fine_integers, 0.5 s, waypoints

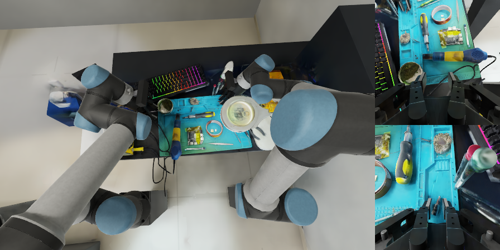R 503 -133 29, -10 47 -88, 99 3 -10, 20. L 392 198 176, -4 -46 -89, -100 8 0, 40. Camera 75 56 898, 32 0 -95, -5 -100 -2
50280,-13278,2886,-19036,-19034,-3732,2029,39229,19844,17622,18673,-20254,4575,3985

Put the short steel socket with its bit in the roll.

50179,-13229,2724,-18993,-19016,-3715,22,39239,19863,17627,18668,-20255,4567,3983
